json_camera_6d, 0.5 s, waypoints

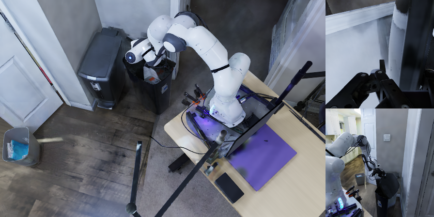R -104 -416 1934, 26 -33 91, -47 78 41, 44. Camera 1510, -1 -45 -89
{"arm": {"position": [-0.104, -0.416, 1.934], "rotation": [0.846, 0.531, -0.049, -0.466, 0.782, 0.415], "gripper": 0.044}}

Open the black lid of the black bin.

{"arm": {"position": [-0.006, -0.512, 1.917], "rotation": [0.807, 0.576, -0.134, -0.545, 0.812, 0.210], "gripper": 0.040}}
